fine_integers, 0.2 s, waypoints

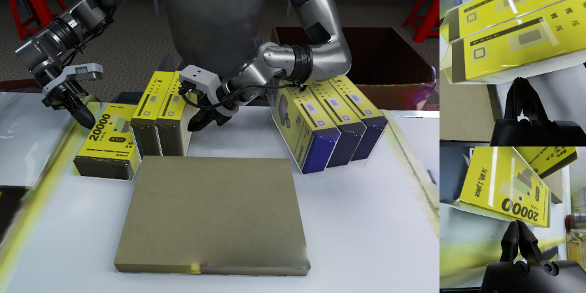R 172 -247 38, 42 62 -66, 80 9 59, 0. L 178 -39 47, -8 -65 -76, -94 30 -16, 0. Camera 603 29 433, -69 -2 -72, -3 100 0
17151,-24658,3816,-16713,-22915,-12751,0,17844,-3867,4698,14521,-21264,7200,0

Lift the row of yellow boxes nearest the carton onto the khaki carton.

17241,-23591,4538,-16170,-22942,-13393,0,17758,-4628,5353,14114,-21278,7634,0
